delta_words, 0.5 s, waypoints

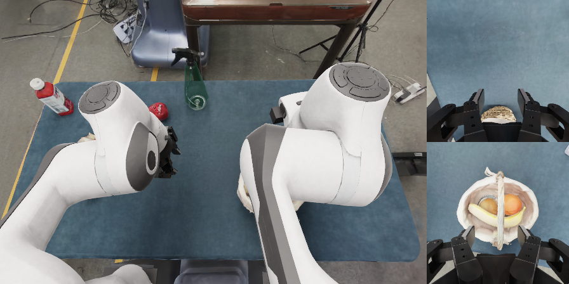R 163 563 184, -1 100 1, 97 1 23, 60. L -128 622 212, 17 99 1, 11 -3 99, 47. Camera 852, -3 92 39, 100 3 0

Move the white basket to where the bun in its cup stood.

R right 2 up 1 tipaway 0 open 1 L down 1 near 1 tipaway 0 close 1
